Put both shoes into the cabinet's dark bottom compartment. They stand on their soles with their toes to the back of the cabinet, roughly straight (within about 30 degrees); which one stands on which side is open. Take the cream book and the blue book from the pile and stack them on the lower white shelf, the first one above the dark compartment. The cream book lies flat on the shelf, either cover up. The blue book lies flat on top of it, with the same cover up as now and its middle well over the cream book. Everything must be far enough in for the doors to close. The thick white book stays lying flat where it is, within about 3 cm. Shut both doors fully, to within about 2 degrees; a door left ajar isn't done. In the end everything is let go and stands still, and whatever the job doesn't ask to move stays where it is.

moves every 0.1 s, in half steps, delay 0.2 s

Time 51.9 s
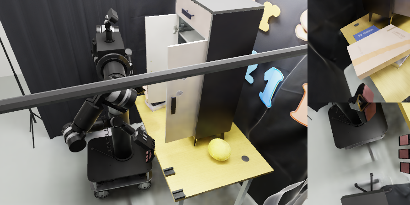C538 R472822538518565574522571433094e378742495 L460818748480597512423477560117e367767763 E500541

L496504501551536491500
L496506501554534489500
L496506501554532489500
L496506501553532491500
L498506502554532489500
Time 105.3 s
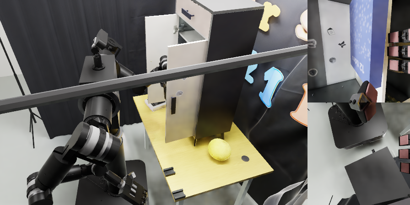C538 R460822443525565572515571431094e363742410 L548766638505539592439428534077e470752622 E500541

L467458452500514484500
L496446447500518478500
L511450455500516478500
L524456464500514482500
L530476487499508490500
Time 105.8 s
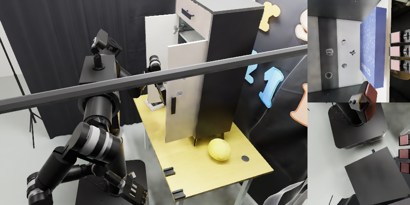C538 R460822443525565572515571431094e363742410 L541756626521537590434437541079e464756618 E500541

L536494506
L543500513
L549500513
L549500515e532482524
L549500515e533480528
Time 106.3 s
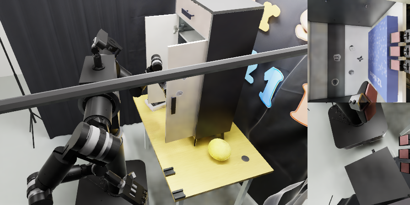C538 R460822443525565572515571431094e363742410 L551751624528536589432442545079e467754619 E500541

L537498512
L523498509
L512500503
hold
hold
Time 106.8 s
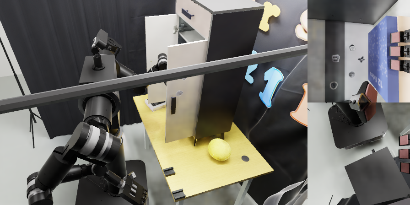C538 R460822443525565572515571431094e363742410 L560751627528536589432442545079e472750623 E500541

hold
R524496523501490488524 L471500493
R545492543503480474524 L441500483
R567488566504466464506 L411518484500498504500
R586484582505456456500 L388536490497496508500
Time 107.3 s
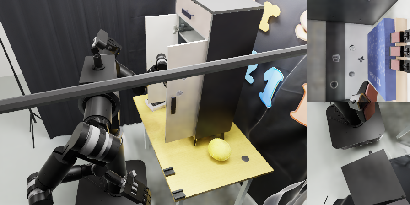C538 R464821447526562574524570433114e364744410 L556751626528536589432442545079e470752622 E500541

R593482585507450458500 L397562507493494511500
R592484582504448464500 L407582524491492513500
R596476581505448468500e602580453 L410586532490494515500
R592474576505448472500e652584394 L412586535492494515500
R574480556500456480500 L413586539492494515500
